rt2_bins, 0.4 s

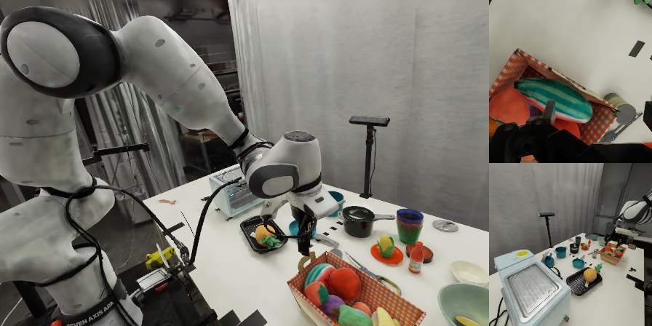R 523 -190 180, 14 12 -98, 83 53 18, 88. Camera 121 -551 636, 51 80 -33, 80 -58 -16

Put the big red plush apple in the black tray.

0 127 84 128 133 116 166 0
